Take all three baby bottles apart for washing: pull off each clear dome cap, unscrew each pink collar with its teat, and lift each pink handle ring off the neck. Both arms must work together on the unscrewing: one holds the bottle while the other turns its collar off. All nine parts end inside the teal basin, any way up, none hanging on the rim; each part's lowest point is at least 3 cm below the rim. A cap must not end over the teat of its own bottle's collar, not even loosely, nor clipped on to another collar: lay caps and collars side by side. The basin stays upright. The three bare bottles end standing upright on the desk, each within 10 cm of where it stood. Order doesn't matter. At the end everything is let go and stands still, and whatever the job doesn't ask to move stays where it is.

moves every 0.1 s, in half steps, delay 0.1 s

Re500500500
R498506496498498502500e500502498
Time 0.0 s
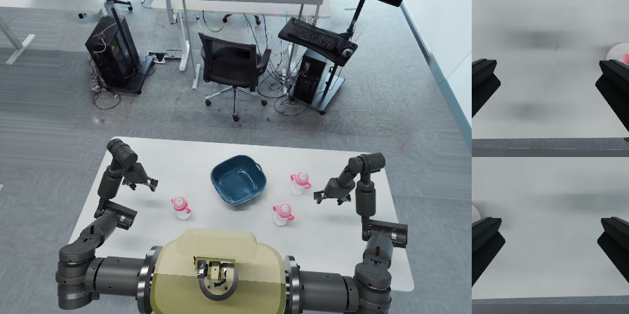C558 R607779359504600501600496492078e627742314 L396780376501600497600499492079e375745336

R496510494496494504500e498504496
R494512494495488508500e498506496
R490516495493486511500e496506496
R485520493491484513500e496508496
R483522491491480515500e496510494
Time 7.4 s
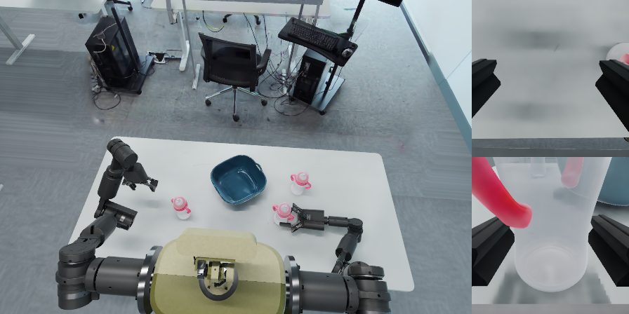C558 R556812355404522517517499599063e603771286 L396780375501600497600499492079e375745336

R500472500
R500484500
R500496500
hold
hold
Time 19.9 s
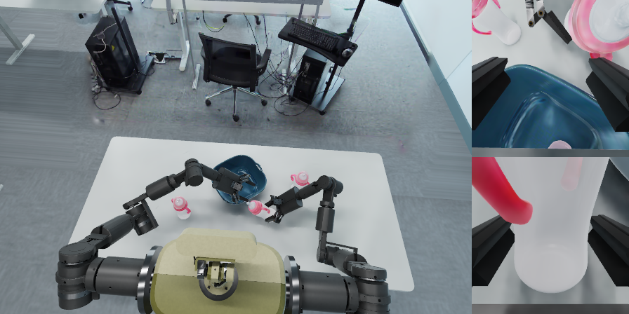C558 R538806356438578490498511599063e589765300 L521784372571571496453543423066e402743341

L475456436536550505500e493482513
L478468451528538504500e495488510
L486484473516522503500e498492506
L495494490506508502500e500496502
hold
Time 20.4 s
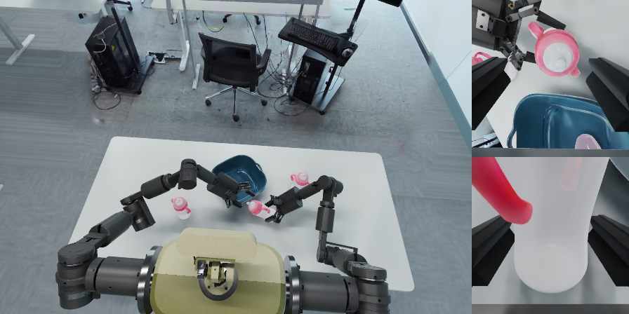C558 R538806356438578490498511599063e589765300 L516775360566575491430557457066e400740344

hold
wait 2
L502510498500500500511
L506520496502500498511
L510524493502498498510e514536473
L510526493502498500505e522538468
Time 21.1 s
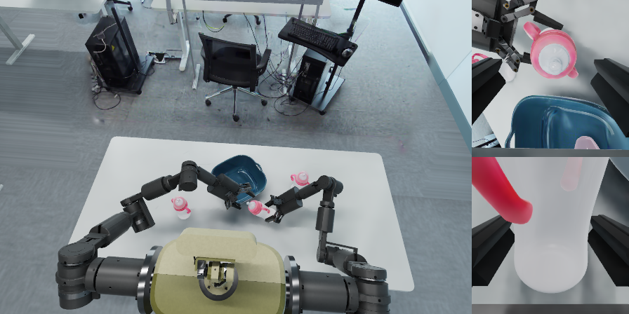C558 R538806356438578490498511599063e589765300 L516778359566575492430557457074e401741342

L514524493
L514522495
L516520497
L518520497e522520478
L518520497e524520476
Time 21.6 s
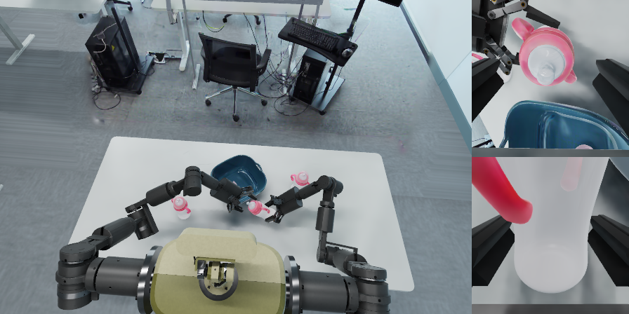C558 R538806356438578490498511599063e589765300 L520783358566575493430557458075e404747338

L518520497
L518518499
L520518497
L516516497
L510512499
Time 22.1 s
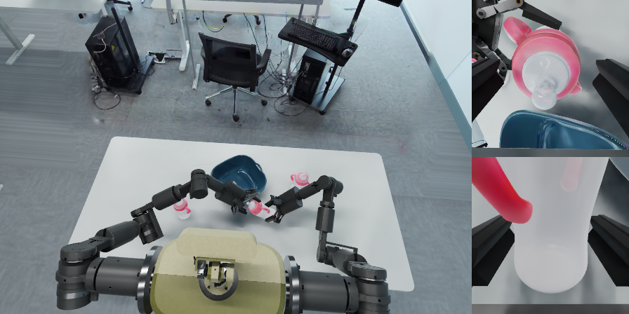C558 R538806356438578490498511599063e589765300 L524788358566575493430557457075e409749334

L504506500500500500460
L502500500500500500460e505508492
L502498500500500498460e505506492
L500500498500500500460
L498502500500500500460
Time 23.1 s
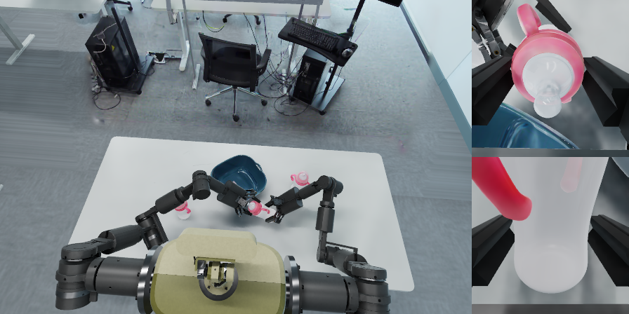C558 R538807356439578490497511599063e589765300 L525789357566575493450537422057e414753329

L500500498428420507490e509506489
L500500498428420507490e502502498
L500500500428420507490
L498500500428420507490
L500498498428420507490e517504485
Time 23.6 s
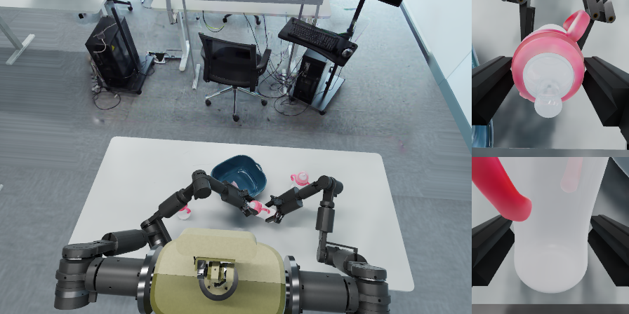C558 R538807356439578490497511599063e589765300 L525789358566575493516477404057e418755324

L500498496428420507490e510502493
L492492501450446506490
L486488501470468504490
L484484501474472504490
L482480501474472504490e474494522
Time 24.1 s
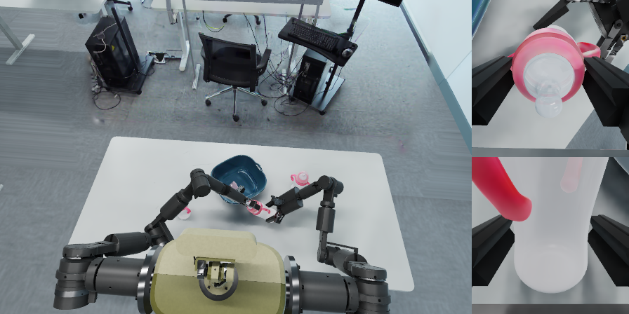C558 R539807356439579490498511599063e589765300 L523787358566575493565438456057e422756321

L482478501486484501490e457490537
L478482504
L478482504
L480480503e462486533
L480478503e455480539
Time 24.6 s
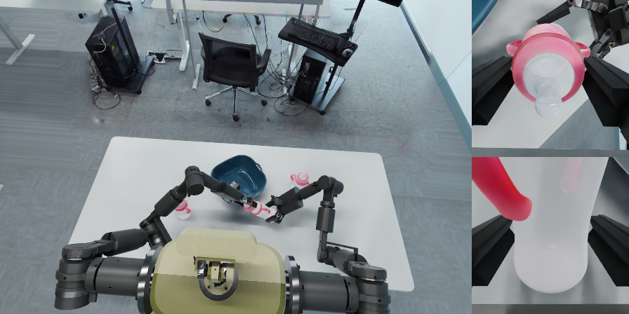C558 R539807356439579490498511599063e589765300 L519781358566574493569435468057e417755326

L478480504
L488488503
L496498500e491494509
Le492496507
hold
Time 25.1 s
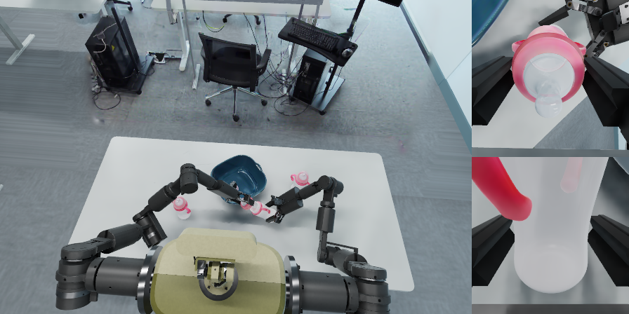C558 R539807356439579490498511599063e589765300 L516778358566574493569435468057e411752331

hold
hold
L501508514506500502490e500500500
L499532546518502503490e498502498
L494560585535504508490e494508494
L482580616549506512490e491510493
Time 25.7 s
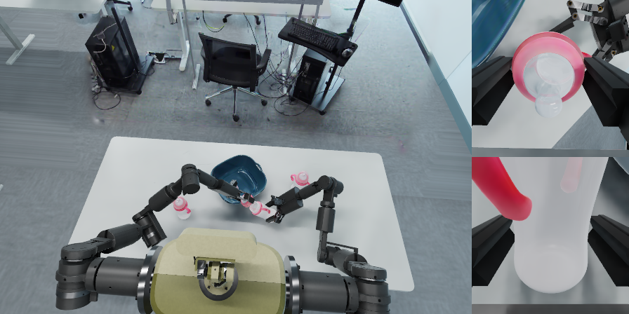C558 R539807356439579490498511599063e589765300 L516782365565576500569440461057e410753331

L470590633560510520490e489512489
L458592633564516525490e489514489
L455582620562522530490e491512489
L455568600556524530490e493510488
L465548573544522527490e493508490
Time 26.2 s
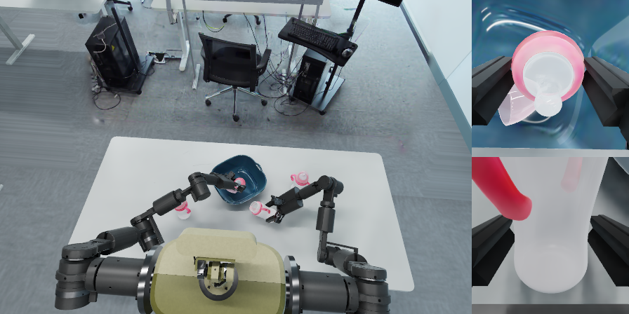C558 R539807356439579490498511599063e589765300 L508803395553579531569481431057e408755328

L477528542525514518490e496504496
L493510515510506505490e498502498
hold
hold
hold
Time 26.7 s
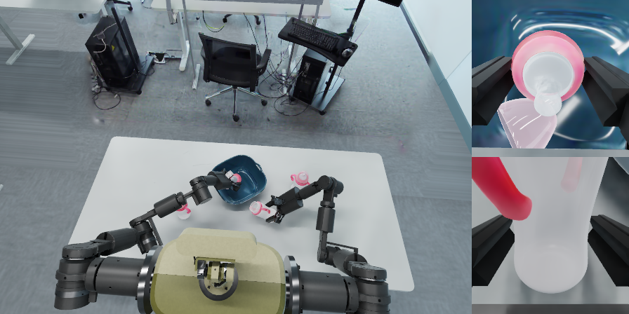C558 R539807356439579490498511599063e589765300 L503810405547577543562505422057e407757327

hold
L506508506500500500508
L511518511
L513522513
L513520511
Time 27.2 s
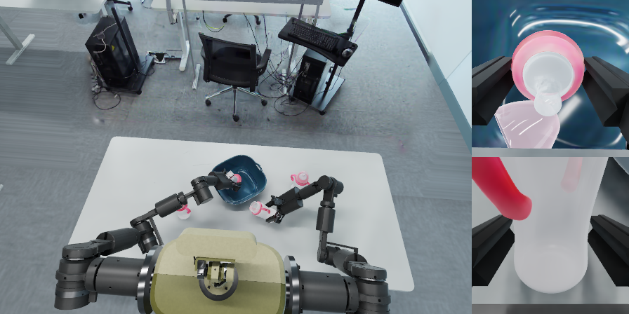C558 R539807356439579490498511599063e589765300 L504813406547578543562506422058e408756327

L509510507
L508510505
L511514507
L509514507
L507512508
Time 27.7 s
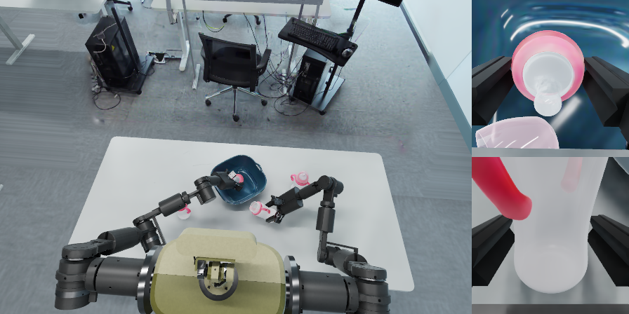C558 R539807356439579490498511599063e589765300 L506816408547578542562506422058e410755328

L509510507
L509510507
L506508506
L502504502500500500514
L498502500500500500510
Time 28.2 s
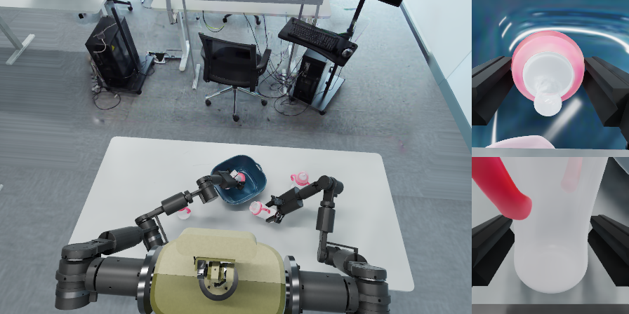C558 R539807356439579490498511599063e589765300 L509818411547577543562506422058e413754329

L494492494500500500508
L489482489
L487478487
L485480487
L491490493
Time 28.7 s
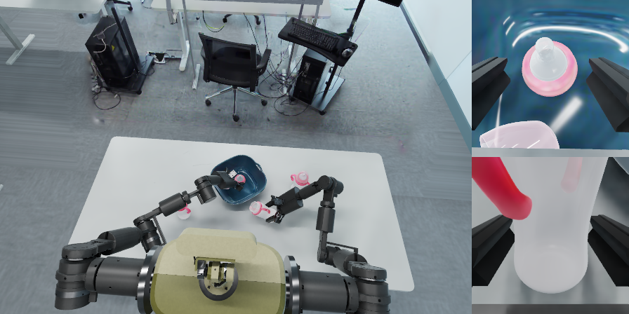C558 R539807356439579490498511599063e589765300 L507815408547577543562506422066e411755328

L496498498
hold
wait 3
L502498496500502500500e500498502
L503490486500510502500e494496506
L506478471500522502500e485492513
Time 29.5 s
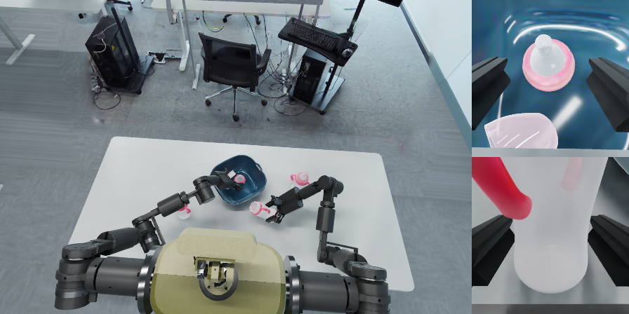C558 R539807356439579490498511599063e589765300 L506814407547577543562506421066e409756328

L511466457500534502500e477490518
L512456441500542502500e471486520
L513448425502550502500e468484522
L510442411504556500500e464482525
L507438399506560498500e462480523
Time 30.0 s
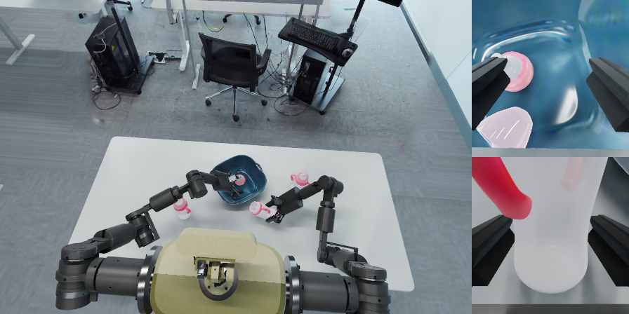C558 R539807356439579490498511599063e589765300 L509803391559578523526509404066e402752332

L500440396508560497500e463480521
L497442398508556495500e467480518
L491450408506548496500e473484516
L491462428506536496500e479486512
L493478458504522498500e486492507
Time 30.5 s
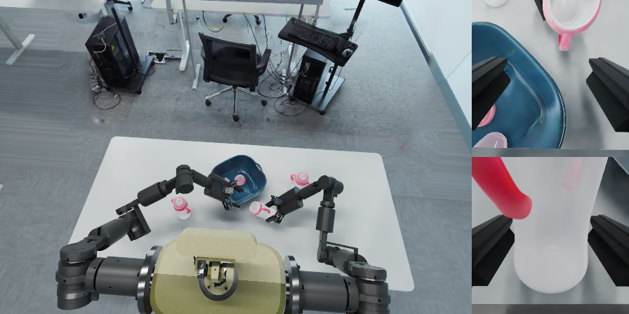C558 R539807356439579490498511599063e589765300 L509788366566575496477516404066e394748337

L497494484502508500500e496496502
L500498498
hold
hold
hold
L506508502498502498468
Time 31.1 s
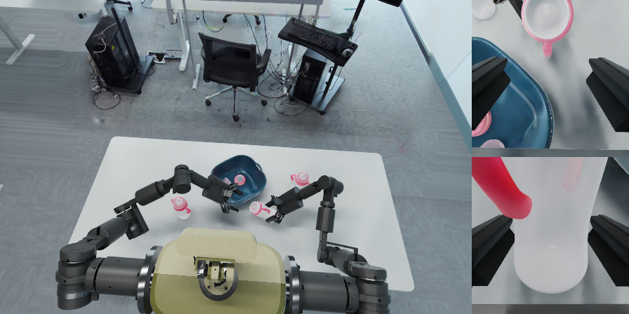C558 R539807356439579490498511599063e589765300 L508787362566575493470517406066e393747338

L512516501498502498468
L516518501498502500476
L518518501498502500495e533518484
L518518501498500500506e532524478
L518518499
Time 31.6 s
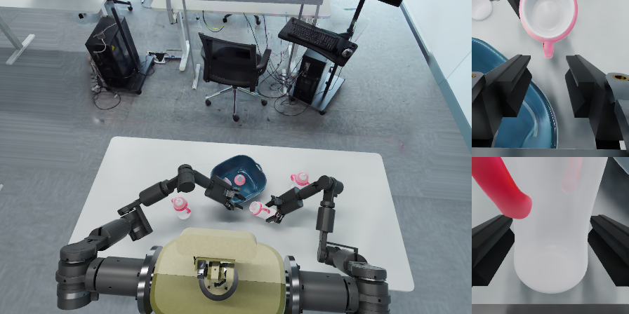C558 R539807356439579490498511599063e589765300 L510790363566574491469516406031e396748337

L516518499
L516518497
L516518497
L516518497
L518518499e521512486
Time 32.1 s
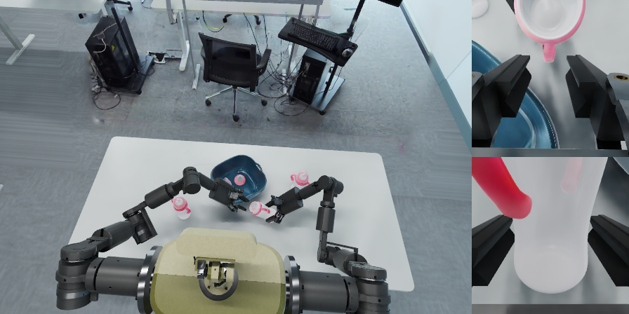C558 R539807356439579490498511599063e589765300 L514795362566574491469515406032e400751334

L518518499e523512484
L518518497
L516518497
L514514497
L510510497
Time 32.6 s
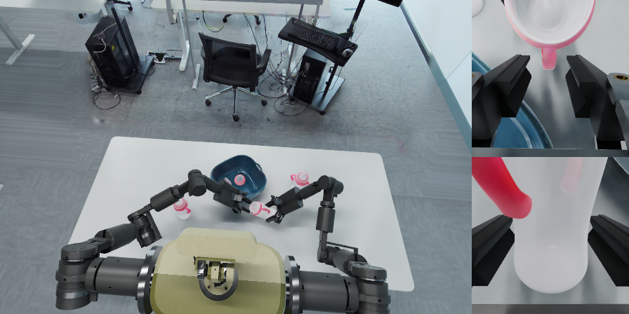C558 R539807356439579490498511599063e589765300 L519800362566574491469515406032e405753332

L506504500500502498467
L502502500500502498467
L500500500500500500477
L500500500500500500489
L500500500500500500489
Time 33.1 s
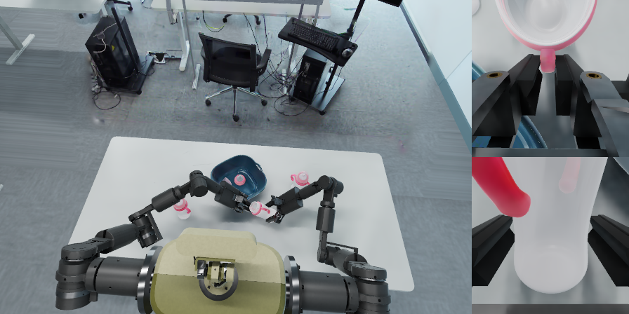C558 R539807356439579490498511599063e589765300 L520802361566574490468516406011e406753331

L500500500500500500489
L492490501
L484482503
L482480503
L480480503
L480478503
L480478503
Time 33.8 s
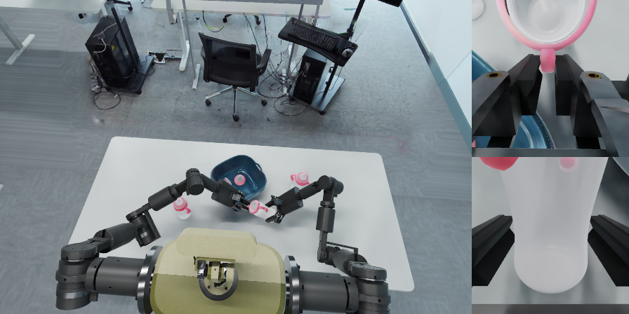C558 R539807356439578490498511599063e589765300 L517797362566574490468516407011e403752333

L482480501
L482480501
L480480503
L480480503
L482478503
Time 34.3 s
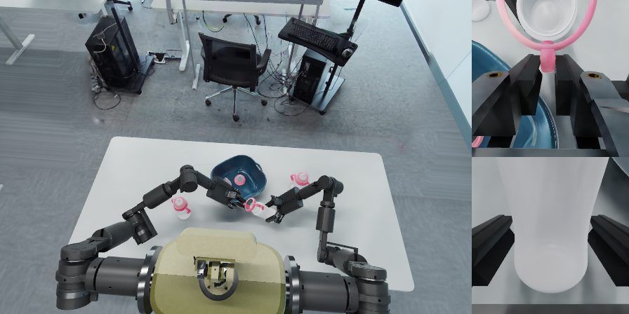C558 R539807356439578490498511599063e589765300 L512792362567574490468516407011e400751334

L482478503
L480478503
L480480503
L482480501
L480480503
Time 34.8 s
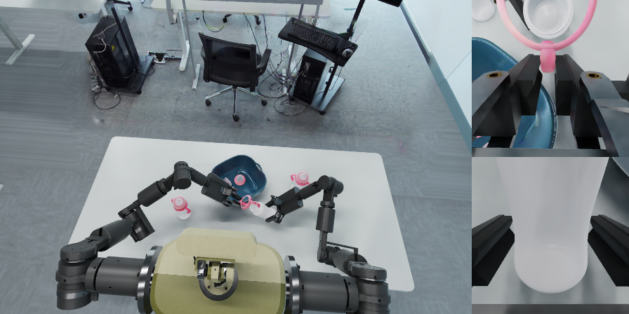C558 R539807356439578490498511599063e589765300 L507787363567574490468516407011e396750335

L480478503
L480478503
L482480501
L482480503
L488488501
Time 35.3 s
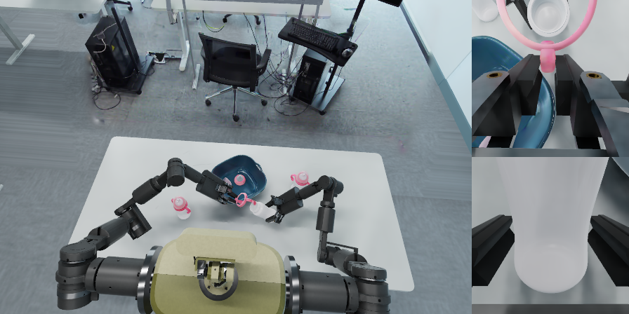C558 R539807356439578490498511599063e589765300 L502781364567574490468516407011e393748337

L496496500
hold
hold
L499510508498496504490e506498502
L496532530497484514490e519494507
L490558559496470526490e533486512
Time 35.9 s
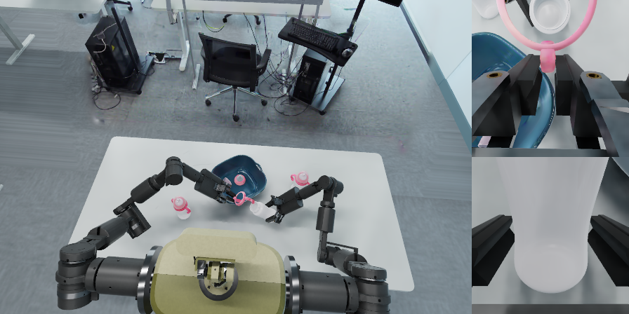C558 R539807356439578490498511599063e589765300 L500781366565576492471514405011e393747338

L482572580498462534490e545480517
L469574597503454540490e553474518
L459564603509450541490e557472516
L455546602515452537490e555470514
L455526592518456531490e549472510
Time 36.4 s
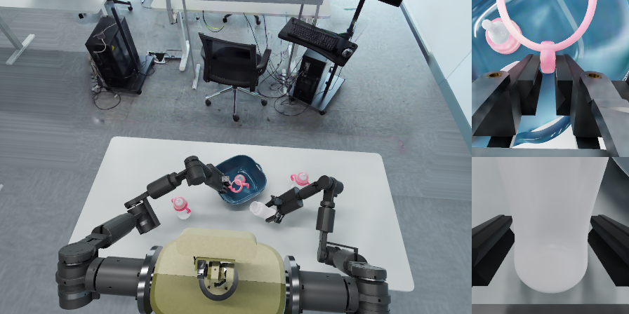C558 R539807356439578490498511599063e589765300 L493798386539591511504511401011e404742341

L463510575518466523490e541476507
L477500546511480515490e526484504
L491498519504494506490e512492503
L500498504
hold
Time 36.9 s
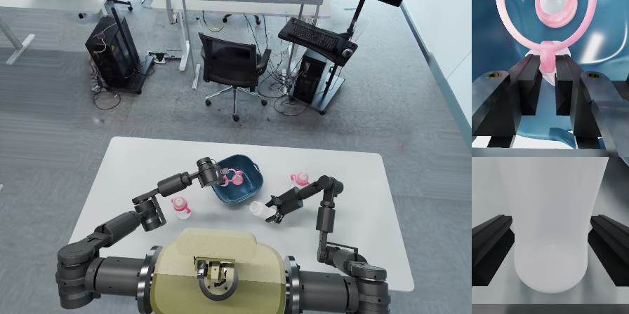C558 R539807356439578490498511599063e589765300 L486801402517594529526524407011e412737343

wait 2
L490500505498496498490e490502501
L473500514495492492490e472508502
L467500516495490490490e466510500
L481500509498494496490e480506499
L496500502
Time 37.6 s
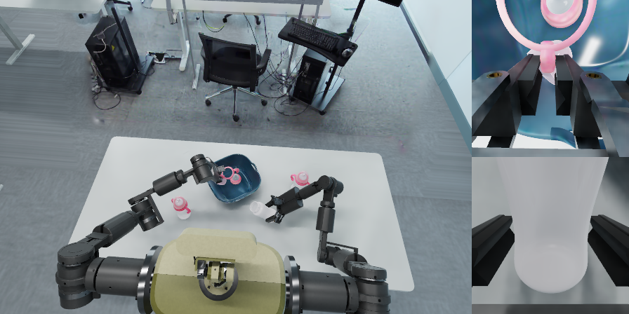C558 R539807356439578490498511599063e589765300 L482801404519594528531521407011e408738343

hold
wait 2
L502510504500500500508
L506522506
L507526508
L505526508
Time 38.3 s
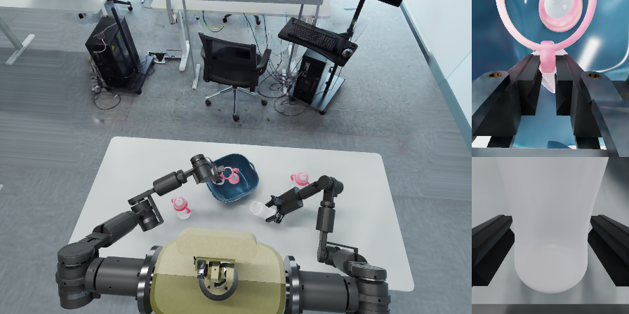C558 R539807356439578490498511599063e589765300 L482804406519594528532521408012e408738343

L502516504e507512489
L502514504e507512489
L504518506
L504516504
L504516504
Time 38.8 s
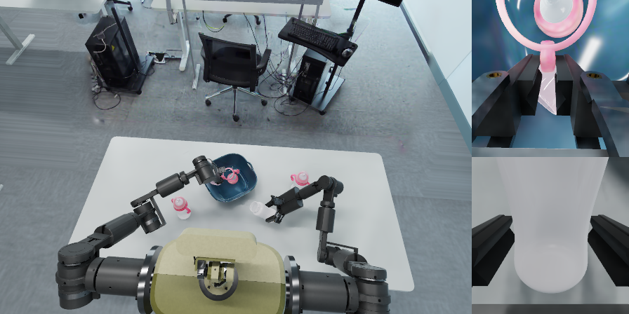C558 R539807356439578490498511599063e589765300 L482808407519594528532521407012e410740342

L502516504
L502514504
L502512504
L502504502500500500518
L500500500500500500518
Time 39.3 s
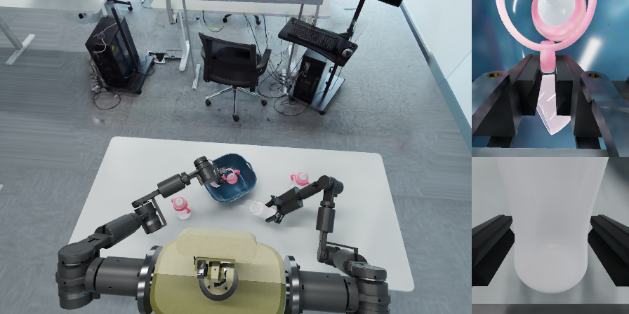C558 R539807356439578490498511599063e589765300 L483812408519594528532521407013e411740341

L498488496500500498514
L495478492
L493474492500500500540
L493474492500500502540
L496484496500500500540
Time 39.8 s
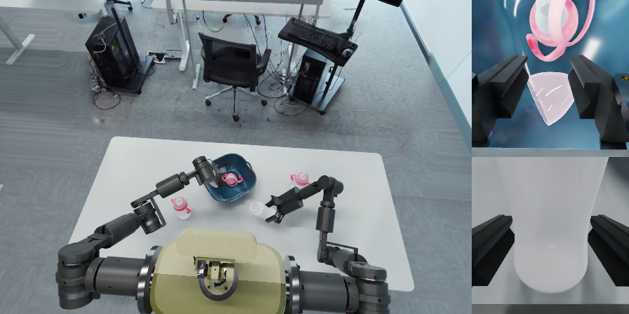C558 R539807356439578490498511599063e589765300 L483808406520594528531521407046e410740341

L498496500500500500521
L498500500500500500510
hold
hold
hold
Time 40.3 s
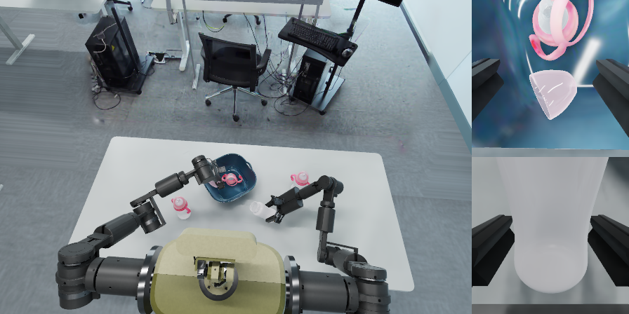C558 R539807356439578490498511599063e589765300 L483806406520594528531521407075e410739342

hold
L500476504e498492506
L495412510504500498500e492468523
L487344511508500495500e481444538
L478316504510500497500e477428544
L471332494510502499500e481428539
L477388492508502501500e486450525
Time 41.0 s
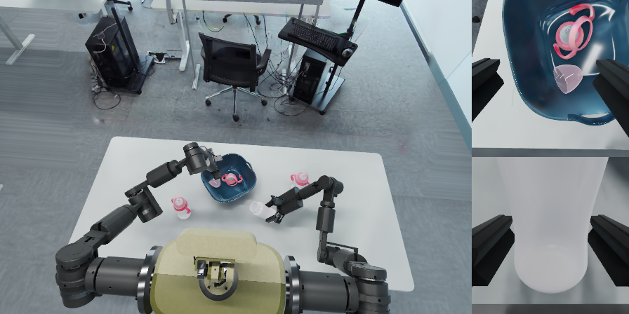C558 R539807356439578490498511599063e589765300 L479775407522592532532525408075e407729349

L490454497e495480510
L498492500
hold
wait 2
R498502496501500508490e499504492
R493504488498502526490e500514476
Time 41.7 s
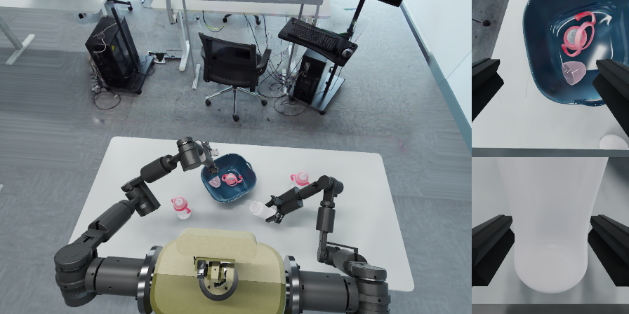C558 R539807356438578490498511599063e589766299 L477765406522591535532527409075e405723351

R491506483497508546490e501524456
R503504486502518560490e501530438
R528502494511530563490e503532426
R559504506516542559490e504530421
R583508510519548547490e507524427
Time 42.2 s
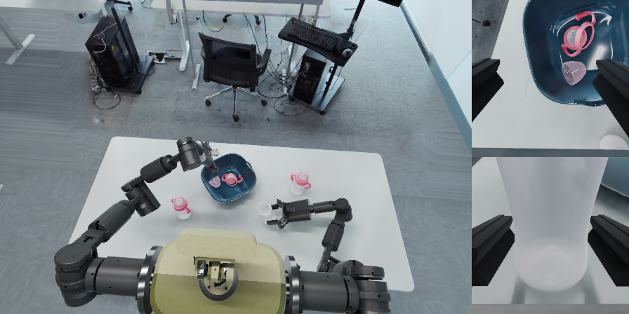C558 R539807354411546502505506600063e589771288 L477765406522591535532527409075e405723351

R587508508518544531490e506518439
R562506503511530517490e503510462
R526504500502512506490e501504486
R506502500
hold
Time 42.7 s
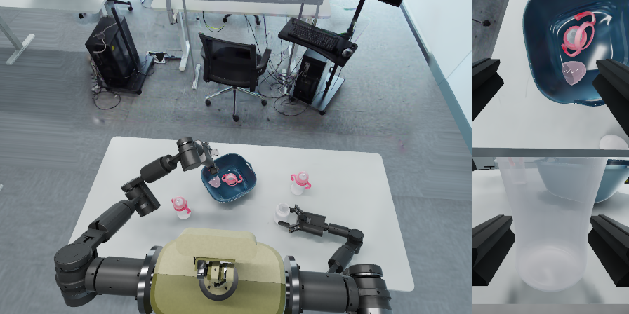C558 R556808356408520533534499594063e590775276 L477765406522591535532527409075e405723351

hold
hold
R500508500500500500507
R500516500
R500518500
R500510500
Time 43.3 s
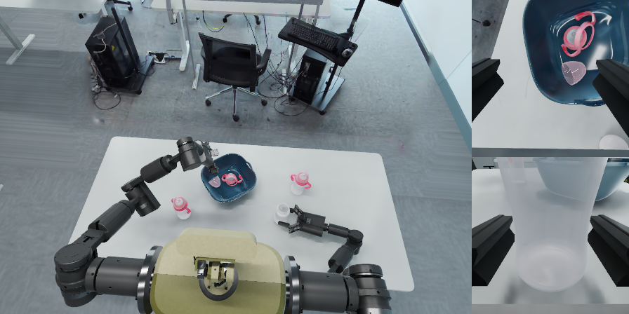C558 R556810356408520534534499594063e591775276 L477765406522591535532527409075e405723351

R500506500
R500506500
R500506500
R500506500
R500504502500500500514
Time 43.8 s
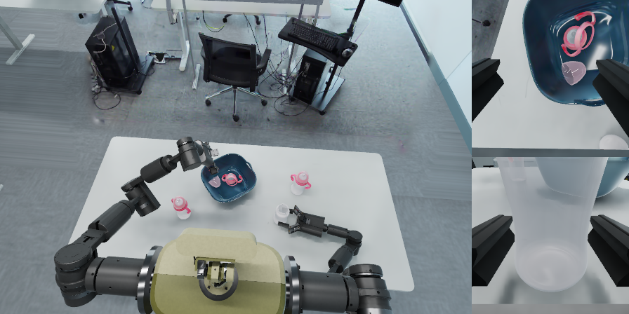C558 R556812356408520534534499594063e591775276 L477765406522591535532527409075e405723351

R500502500500500500514
R500500500500500500512
R502498500500500500505
R510490497
R516482495
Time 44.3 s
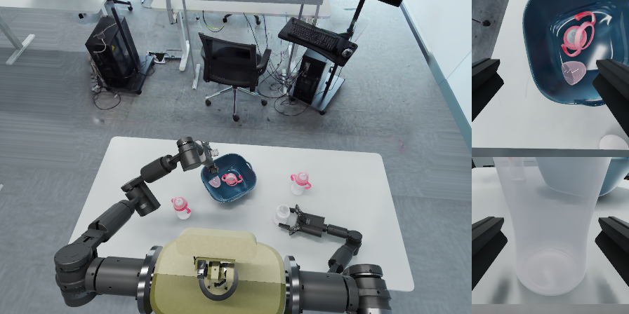C558 R556812356408520534534499594075e592775276 L477765406522591535532527409075e405723351

R518480493
R518480493
R510488495
R504496500
hold
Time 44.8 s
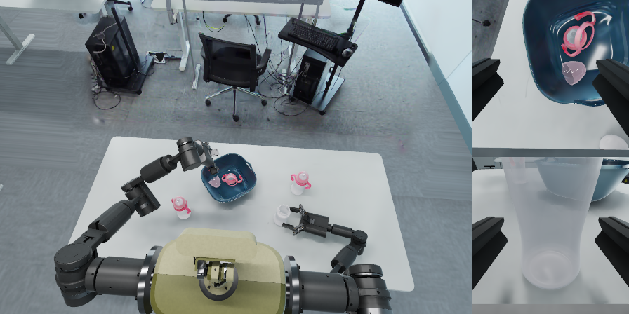C558 R559808354408520534534499594075e593775275 L477765406522591535532527409075e405723351

hold
R526490494500508500500e503502488
R585466478500522502500e511506459
R621448459502530500500e520508438
R597456457502524496500e516506447
R542482477502510498500e506502475
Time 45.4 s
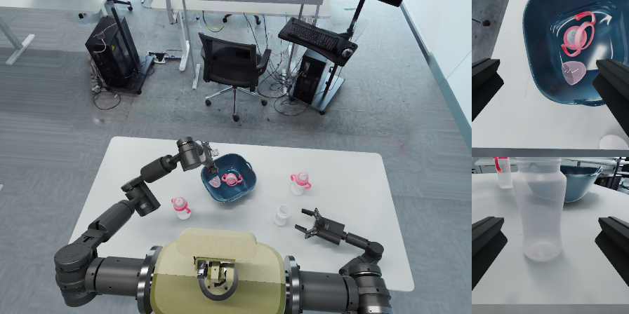C558 R577801349414520547548498588075e595776268 L477765406522591535532527409075e405723351

R510498493
hold
hold
hold
R505504520500506500500e496500506
R519514567500520500500e483500519
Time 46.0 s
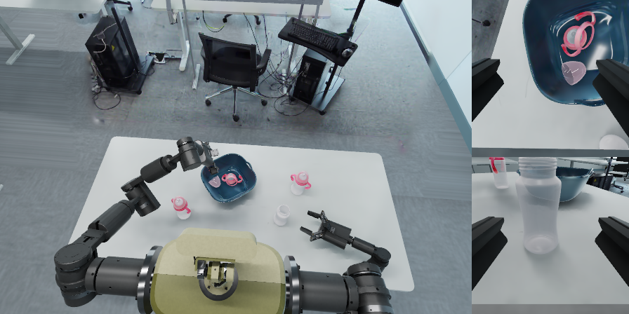C558 R580799348416520550551498586075e595776266 L477765406522591535532527409075e405723351

R536526616500536500500e470498534
R550534641500546500500e461496543
R554540638500548500500e459494545
R546536613498540502500e465494541
R529524568496524502500e478494528
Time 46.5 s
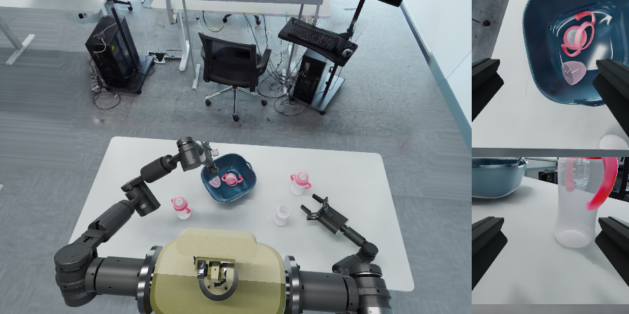C558 R591807378438520576577498564075e588775274 L477765406522591535532527409075e405723351

R512508527498510500500e491498511
R502502506
hold
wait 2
R493502509
R485506517
